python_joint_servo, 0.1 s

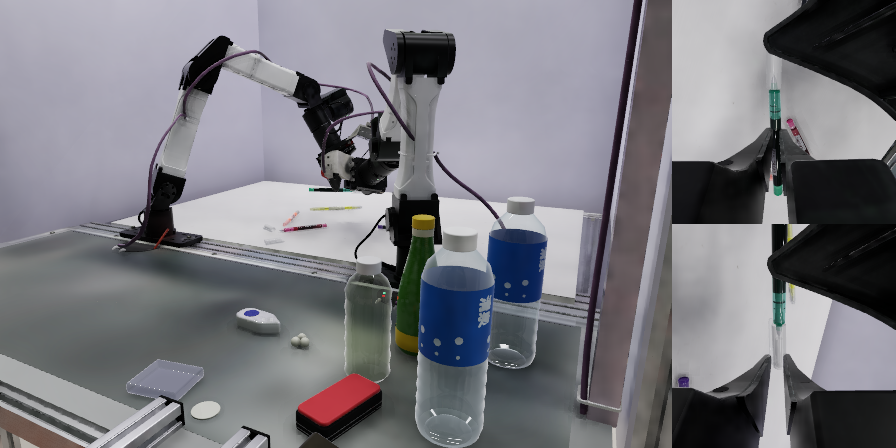R joints 33 88 35 23 -19 -88, 336 -56 94, 49 72 -49, 47 26 85, 14. L joints -37 111 89 -45 21 18, 316 11 101, 9 -51 -86, -87 -46 19, 9. Camera -770 -561 325, 85 45 -26, 47 -88 0
right.servo_j([0.579, 1.541, 0.607, 0.401, -0.339, -1.528])
right.gripper.move(0.014)
left.servo_j([-0.644, 1.929, 1.555, -0.786, 0.361, 0.317])
left.gripper.move(0.009)

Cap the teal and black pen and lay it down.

right.servo_j([0.542, 1.554, 0.603, 0.434, -0.423, -1.538])
right.gripper.move(0.000)
left.servo_j([-0.644, 1.929, 1.553, -0.774, 0.358, 0.321])
left.gripper.move(0.000)
